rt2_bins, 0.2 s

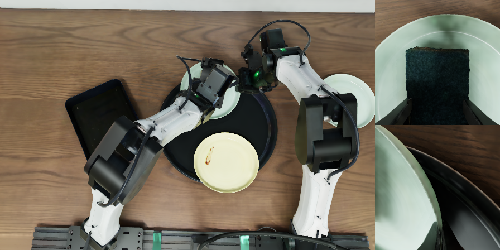R 455 -117 34, 10 43 -90, 16 -90 -41, 3. L 443 -16 65, 64 -7 -76, -17 -98 -5, 40. Camera 31 22 915, 32 2 -95, 3 -100 -1

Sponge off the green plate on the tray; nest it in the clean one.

0 128 128 128 128 128 128 255 123 141 149 124 125 123 255
